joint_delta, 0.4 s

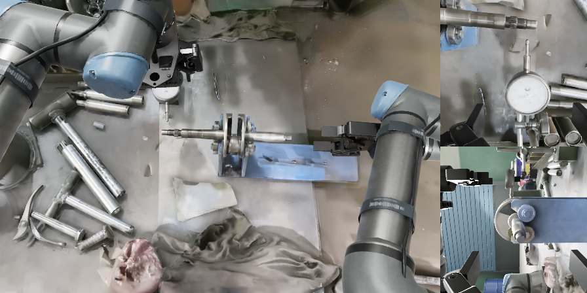R joints -88 -145 -52 -156 161 -85, 644 -111 195, -35 93 -5, 3 -4 -100, 88. L joints -80 -105 -83 -82 90 162, 615 213 258, 0 0 -100, -45 89 0, 87. Camera 288 -41 1048, 29 12 -95, 40 -92 1

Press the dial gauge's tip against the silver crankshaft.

R502468550428495458500 L500500500500500500501
